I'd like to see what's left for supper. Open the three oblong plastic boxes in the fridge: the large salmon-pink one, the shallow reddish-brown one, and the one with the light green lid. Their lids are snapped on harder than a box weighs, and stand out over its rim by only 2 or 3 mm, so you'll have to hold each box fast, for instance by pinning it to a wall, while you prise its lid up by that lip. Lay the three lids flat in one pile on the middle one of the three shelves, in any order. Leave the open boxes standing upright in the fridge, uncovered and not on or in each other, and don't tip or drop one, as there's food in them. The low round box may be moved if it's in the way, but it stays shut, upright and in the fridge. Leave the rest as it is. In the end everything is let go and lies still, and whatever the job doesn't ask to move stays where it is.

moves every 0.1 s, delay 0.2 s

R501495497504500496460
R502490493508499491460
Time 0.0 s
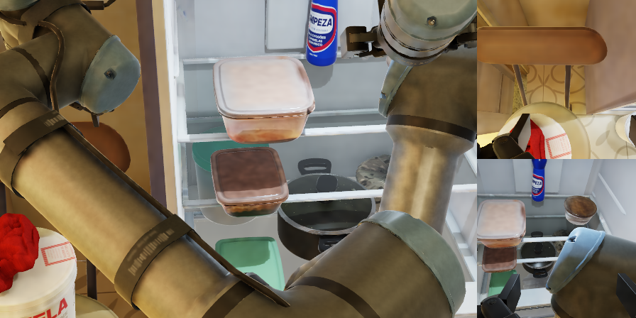C535 R551610464512558581599488494088 L440650483495588547600502507088

R491478490520502485460
R479469490529504483460
R466474508529506485460
R460486524522504488460
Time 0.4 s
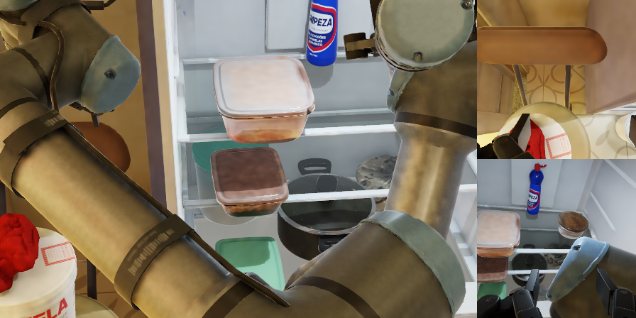C535 R550605461519543588597478490050 L440650483495588547600502507088

R463502549515504490470
R465509560513502490485
R478518572509500491495
R486523575506498491500
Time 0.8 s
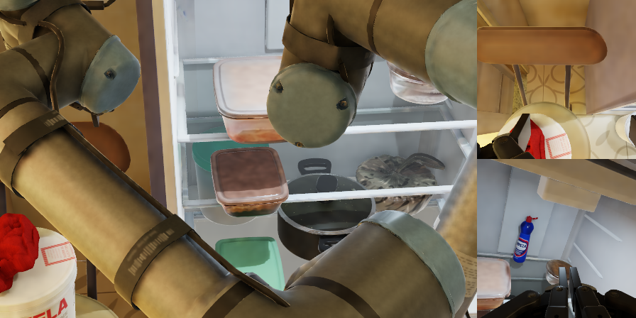C535 R536601471528513595592469477003 L440650483495588547600502507088

R501528577503497492500
R508532577502497492500
R517531565501496493500
R519530554501496494500
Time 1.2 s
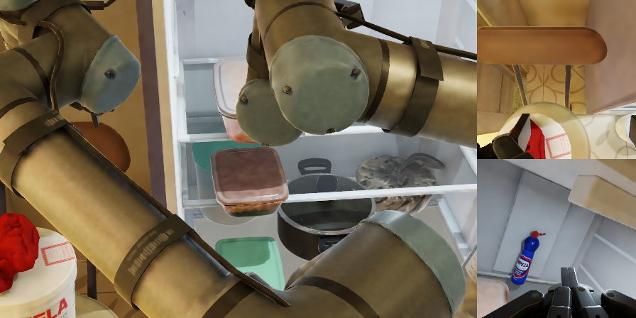C535 R532609499526503596589461477000 L440650483495588547600502507088

R524531545500494494500
R528534545500493494500
R535548538500489491500
R541557533501485490500
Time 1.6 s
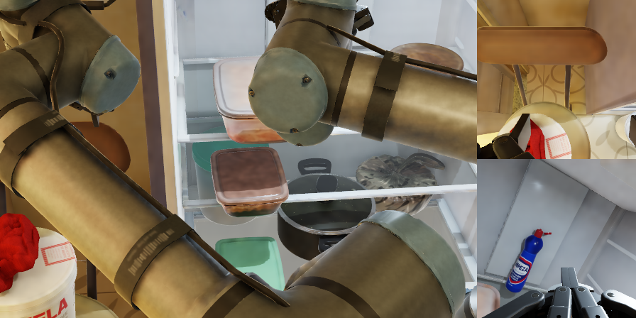C535 R538621519520499598587455482000 L440650483495588547600502507088

R530569510503481486500
R516572492505478485500
R491574474506479482500
R480573471507481482500
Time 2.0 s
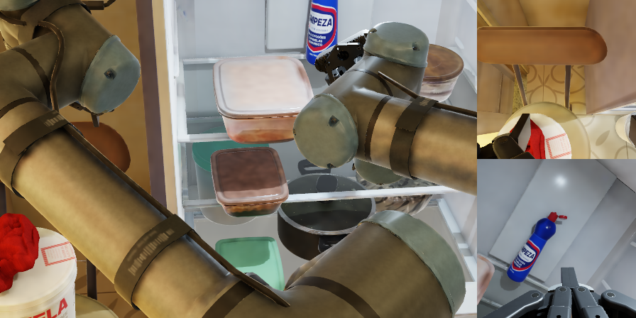C535 R550642528500495600582443497000 L440650483495588547600502507088

R468574477506486481500
R467574485506489481500
R472574505503494480500
R479575519501497480500
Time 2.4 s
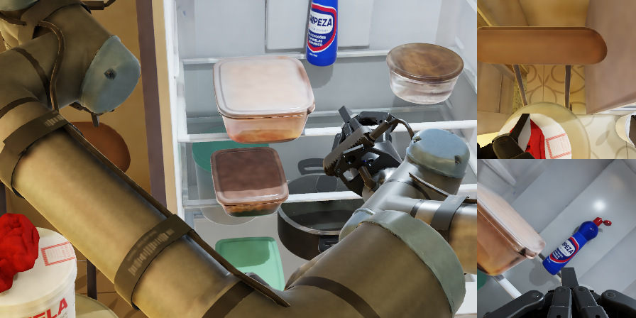C535 R543669519476489597567426508000 L440650483495588547600502507088

R491573535499500482500
R497571540498501484500
R500562538498498487500
R497555533498495489500
